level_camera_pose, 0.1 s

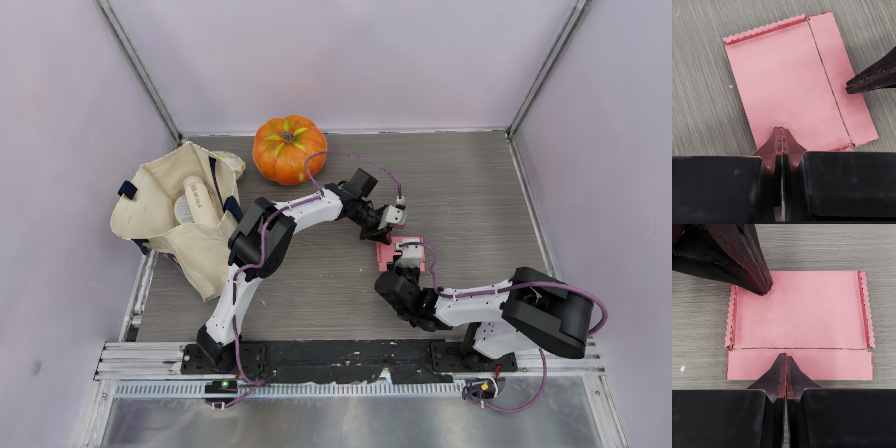R 152 917 401, 2 39 92, 100 -2 -1, 0. L 130 917 474, 78 57 -27, -32 -1 -95, 0. Camera 962, -2 87 50, 100 2 0
R538729350502539592600498499000 L532729368578557473468499405000

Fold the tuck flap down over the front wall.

R537732349498541591600499503000
